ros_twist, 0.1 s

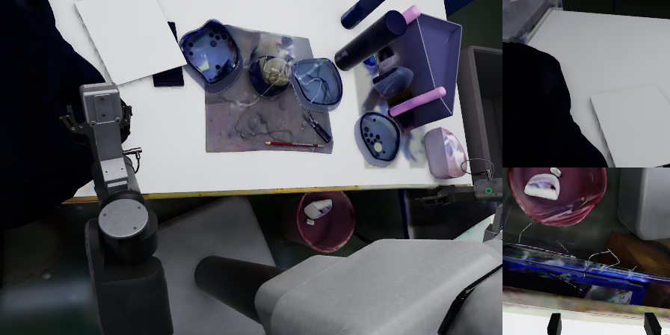R 18 -533 52, 14 24 -96, -1 97 24, 69. L 467 215 185, 82 -12 -56, -14 -99 0, 70. Camera 261 277 849, 2 -40 -92, -38 -85 36

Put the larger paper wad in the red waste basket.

right_twist: {linear: {x: 0.061, y: -0.047, z: 0.020}, angular: {x: -0.04, y: -0.05, z: 0.05}}
right_gripper: {position: 0.070}
left_twist: {linear: {x: 0.000, y: 0.000, z: 0.000}, angular: {x: 0.00, y: 0.00, z: 0.00}}
left_gripper: {position: 0.070}
